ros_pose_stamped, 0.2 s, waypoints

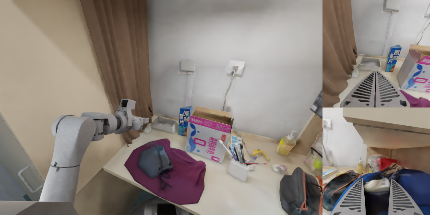R -134 -645 166, 85 -51 -7, -51 -86 8, 71. L 358 101 261, 79 -41 -45, -40 -91 12, 0. Base. Camera -241 24 647, 89 0 -46, 0 -100 0
right_pose: {position: {x: -0.1337, y: -0.6446, z: 0.1663}, orientation: {x: 0.712, y: -0.167, z: 0.649, w: 0.209}}
right_gripper: {position: 0.0713}
left_pose: {position: {x: 0.3583, y: 0.1009, z: 0.2608}, orientation: {x: 0.841, y: -0.143, z: 0.498, w: 0.158}}
left_gripper: {position: 0.0000}
base: {forward: 0.0000, left: 0.0000, turn_left: 0.000}

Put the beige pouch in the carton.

right_pose: {position: {x: -0.1354, y: -0.6452, z: 0.1635}, orientation: {x: 0.714, y: -0.169, z: 0.646, w: 0.211}}
right_gripper: {position: 0.0552}
left_pose: {position: {x: 0.3582, y: 0.1008, z: 0.2610}, orientation: {x: 0.841, y: -0.143, z: 0.498, w: 0.158}}
